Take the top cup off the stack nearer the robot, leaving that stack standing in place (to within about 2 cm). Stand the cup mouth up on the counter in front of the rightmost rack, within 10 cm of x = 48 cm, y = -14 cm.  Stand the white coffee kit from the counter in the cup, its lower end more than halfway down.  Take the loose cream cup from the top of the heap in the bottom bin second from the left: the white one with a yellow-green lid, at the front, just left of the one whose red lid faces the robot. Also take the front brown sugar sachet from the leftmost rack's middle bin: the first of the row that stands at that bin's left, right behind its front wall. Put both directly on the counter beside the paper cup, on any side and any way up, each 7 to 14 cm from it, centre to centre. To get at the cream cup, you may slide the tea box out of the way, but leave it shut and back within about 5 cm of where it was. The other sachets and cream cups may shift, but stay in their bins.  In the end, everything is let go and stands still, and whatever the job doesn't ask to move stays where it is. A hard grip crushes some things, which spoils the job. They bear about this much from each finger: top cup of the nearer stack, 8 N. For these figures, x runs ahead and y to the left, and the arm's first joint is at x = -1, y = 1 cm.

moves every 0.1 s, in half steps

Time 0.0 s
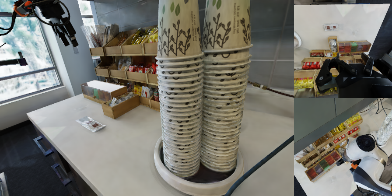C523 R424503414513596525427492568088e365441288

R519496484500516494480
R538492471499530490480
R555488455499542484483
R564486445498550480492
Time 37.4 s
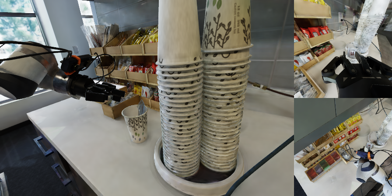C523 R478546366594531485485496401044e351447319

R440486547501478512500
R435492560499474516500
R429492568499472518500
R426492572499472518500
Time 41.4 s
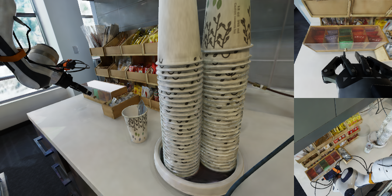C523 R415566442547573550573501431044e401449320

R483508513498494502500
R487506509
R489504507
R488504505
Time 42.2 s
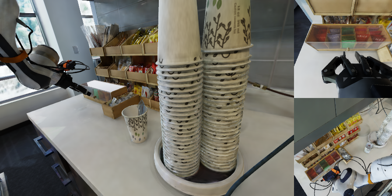C523 R413567444546573551574500433044e403450321

hold
hold
hold
hold
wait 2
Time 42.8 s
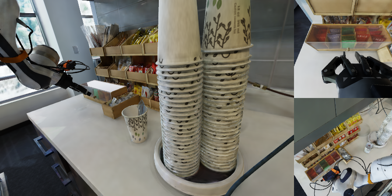C523 R413567444546573551574500433044e403450321

hold
hold
hold
hold
R511512509
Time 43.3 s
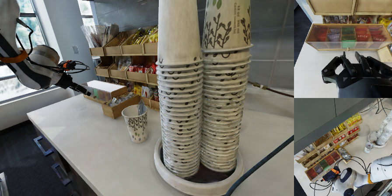C523 R413567444545573551574501433044e403450321

R520528518
R526542528
R527554536
R521552532
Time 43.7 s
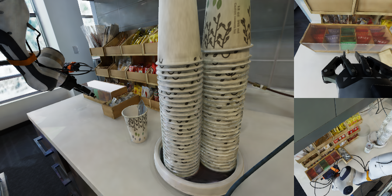C523 R417570446545573552576500434044e407453323

R512542527
R506532522
R506522520
R505514516
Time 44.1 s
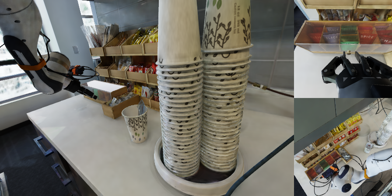C523 R418575449543574551576501434044e413457326

R503508512500506498500
R503506508500506496500
R500504506500504496500
R500504504500504496460
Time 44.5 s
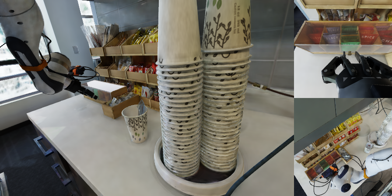C523 R418575450544574551575501434043e414458327

R502504504500504498460
R502504502500504498460
R500504502500504500468
R500502502500502500477
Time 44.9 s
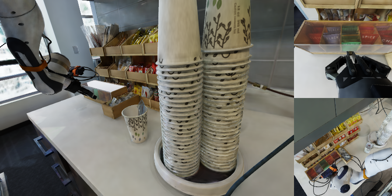C523 R418576450545573551575500433017e414459328

R502502500500502500482
R502502498500502500482
R502502498500502500482
hold
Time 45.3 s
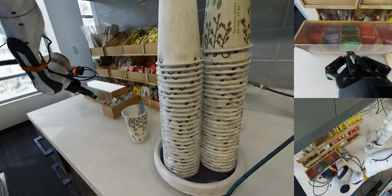C523 R418576450545573551574500433017e414459328

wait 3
R498502494
R493502491
R487502483
R480502476
R471502464
R464504455
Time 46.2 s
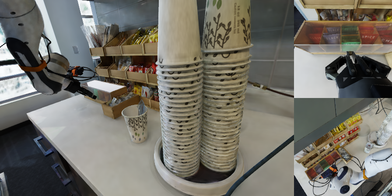C523 R418575450546573550573500432017e414458328

R455504445
R451504438
R450504432
R450504430
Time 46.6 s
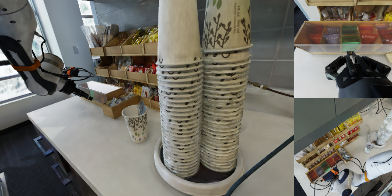C523 R413575446546573551573501432017e410456327

R452506428
R454506428
R456506429
R458506431
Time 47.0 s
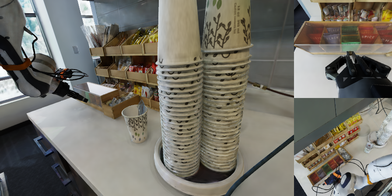C523 R408575441547572551573501432017e406453325

R465506437
R469506442496496504490
R476506452496498504490
R480506457496498504490
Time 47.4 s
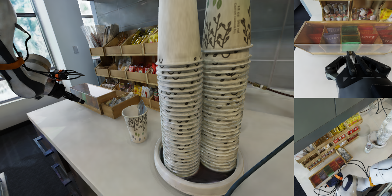C523 R405575437547571552573501432017e402450323

R483506463494498504530e457480485
R485506467494498504530e461482487
R487506469494498504529
R492502477496498502520
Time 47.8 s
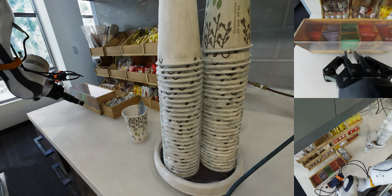C523 R404577435546573551573501432039e401450322

R492498481498498502512
R495494486
R497492490
R500494496
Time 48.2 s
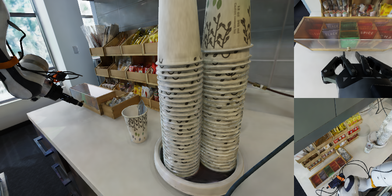C523 R403576433545573550574501433047e398448321

R502496498
hold
hold
R498504502
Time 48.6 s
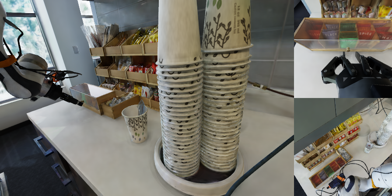C523 R403576432546573551574500433047e395447320

R498504502
R487460489500500500500
R480424476502500498500
R484416475503498494500
R516384479514498477500
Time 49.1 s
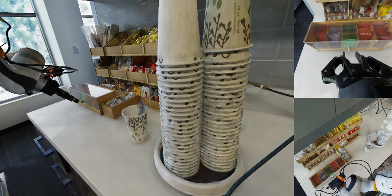C523 R399569432542575552574506433047e383444316

R545368480521500464500
R572382492521502464500
R589404505519504468500
R590428517516500475500
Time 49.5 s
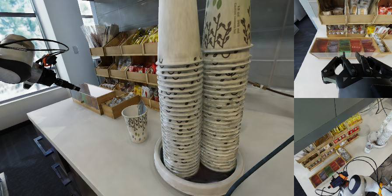C523 R408552431553562558573501432047e359443310

R566460517509498485500
R571484530505498494500
R578498542
R587508553
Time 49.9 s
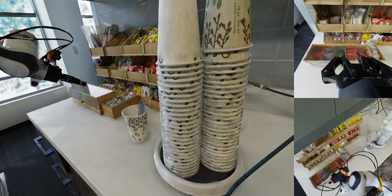C523 R418548433556557560573499432047e361443311

R574512552
R573518558
R575518564
R582516568
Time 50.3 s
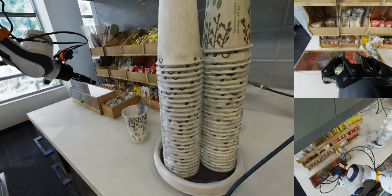C523 R428549438556557559572500431047e377443314

R571516560
R567516557
R560516551
R556512548
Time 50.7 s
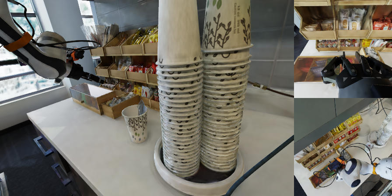C523 R437551443555558560573501431047e393445315

R550510542e582528517
R543508539e568526517
R535506535500496496500
R527504532500496494500
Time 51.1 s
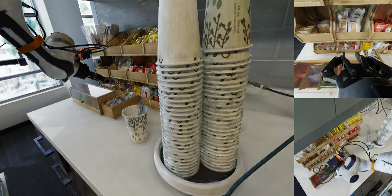C523 R442551446554559560573502431047e399447316

R525504530500496494500
R526506528500496494500
R528506528500496494500
R526506526500496494500
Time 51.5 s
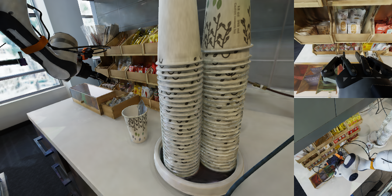C523 R444551447554559560573502432047e402448317

R520506524500496494500
R516506521500498494500
R512504519500498494500
R511504517499498492500
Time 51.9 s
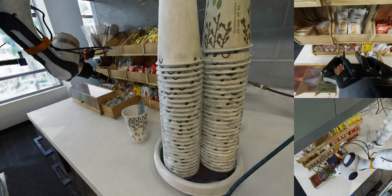C523 R445552448554559560573502432047e404449317

R511502517499498492500
R509504515502498494500
R507504511
R504504506
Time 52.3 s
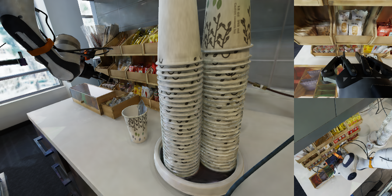C523 R446552450555558561574500433047e406450318

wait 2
R500496498
R500494498
R500496496
R498496496
R498496496
R498496496
R498496496
R500496496
R500496496
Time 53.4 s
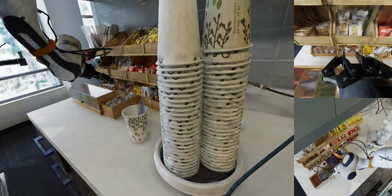C523 R447552450555557561574500433047e407451318

R498498496
R498500496
R498502496
R498502496
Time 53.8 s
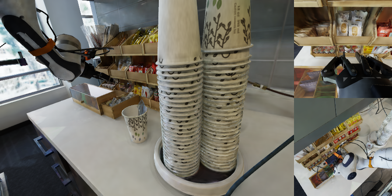C523 R447552450555557561574501433047e406451318

R498502496
hold
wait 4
R515516517
R533530533
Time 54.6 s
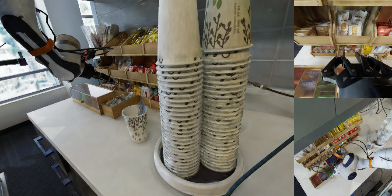C523 R447552450555557561574500433047e407451319

R548546550
R560560565
R562572575
R563578579
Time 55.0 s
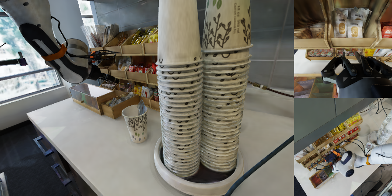C523 R454556455556556561573501432047e415456322

R550568568
R539556555
R528544544
R523534536
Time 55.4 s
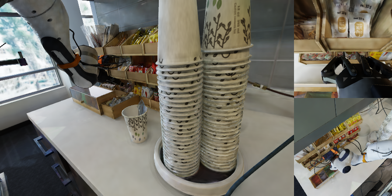C523 R459562461555557561574502432047e423464325

R516526529
R514522521
R511520517
R511518513
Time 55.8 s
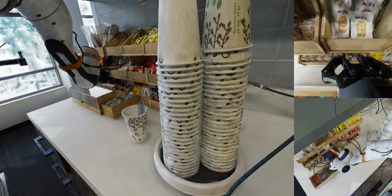C523 R459563462554557562574503432047e424465327

R511518513
R511518513
R509518511496500498460
R507514509496500500460
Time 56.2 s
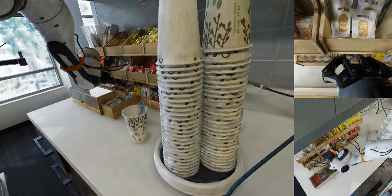C523 R460565464555557561574501433039e425467328

R504508506498500500460
R504502500498500500465
R503502494498500502468
R502502494498500502468
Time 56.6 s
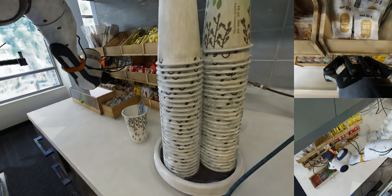C523 R461565465555557561574500433032e426468328

R500502494500500502468
R500502494
R500502494
R500502494
R500502494
R491496485
R484490475
R473480464
R464472455e454446476
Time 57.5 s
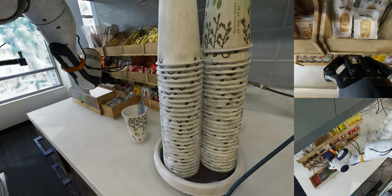C523 R460565464554558561575500433032e425467327

R449454438e429424464
R438436425
R439428411500506498490
R444424400500508496490
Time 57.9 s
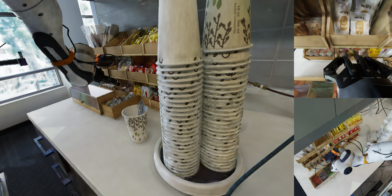C523 R454561458553559561575502433032e419460324

R456434407500510496490
R474450398500514496490
R487462393500516496490
R495470384500520498490
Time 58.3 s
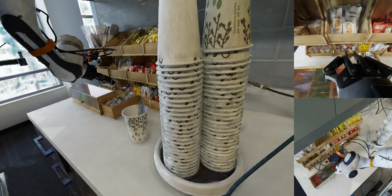C523 R451554444556560557570502429032e404449317

R496476404500516498490
R496476404500518498490
R496476402500518498490
R497476394500520498490
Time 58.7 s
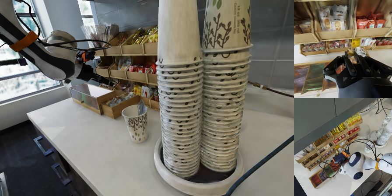C523 R452553432560561552564502424032e392445314

R497476412500516496490
R502480407500518496490
R504484403500520496490
R507488393500522498490
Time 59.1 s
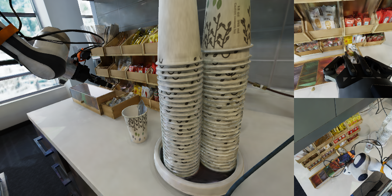C523 R454552420564561547558502418032e379442311

R505490411500518498490
R509496411500520498490
R513504409498522498490
R516512400498524500490
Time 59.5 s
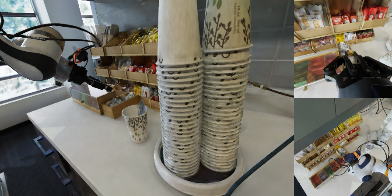C523 R456552408568562540550501413032e370442310

R511510419498518500490
R516516420500518500490
R518524420500520500490
R523532414500522500490
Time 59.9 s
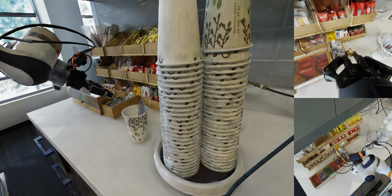C523 R459555396570564533541502409032e367442309

R520528428498518500490
R526530428498520498490
R530532427498520496490
R536540421498522496490
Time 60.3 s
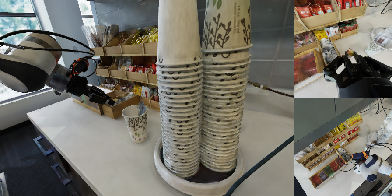C523 R463560386572565525531502405032e367442309

R529534435498518496490e524498496
R530548447498514496490
R529558462500510498490
R522560474500506498490
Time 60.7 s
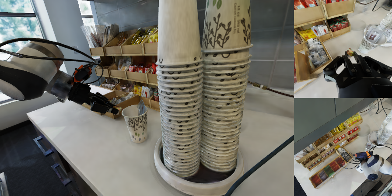C523 R468566376574565517523500403032e372442309

R517564489
R516558499
R515550507
R515542511
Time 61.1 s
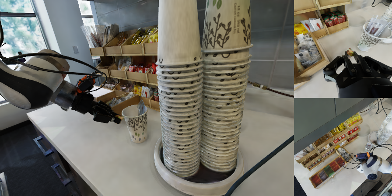C523 R469574374574566515521499402032e381442309

R515532515
R515522515
R513518515
R511516515504498496490
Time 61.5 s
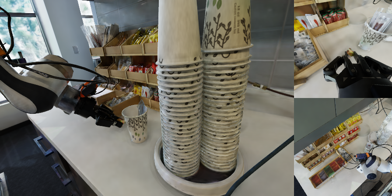C523 R470578374573567515521499402032e388443309

R509512515504498496490
R507512515503496494490
R507514515503496494490
R507510515503496494490
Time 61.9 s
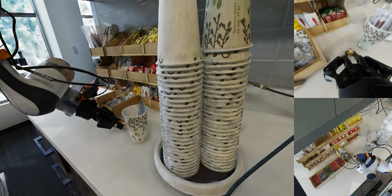C523 R471580373574566515520499402032e390443309

R503508516504496496490
R501508516
R499508514
R499508514
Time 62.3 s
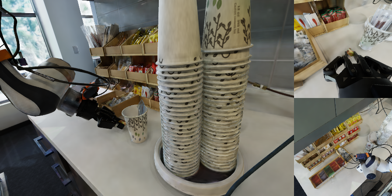C523 R471580374574565515521500402032e391443310

R499508514
R497508514
R495508512
R495508508
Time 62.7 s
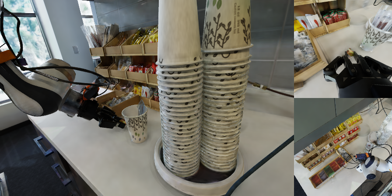C523 R472580375575564517522500402032e392444310

R492508505
R492508501
R492508501
R492508501
R492508499498500502524
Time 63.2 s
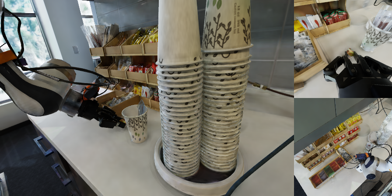C523 R472580375575564517522501402032e393444310

R492508499498500502524
R492508499498500502524
R496502498498500502517
R502492498498500498508
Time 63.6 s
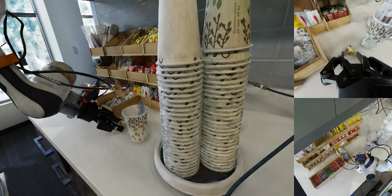C523 R470583376573566517522501402055e395444310

R506486498
R506484498
R506486498
R504486498
R502490496
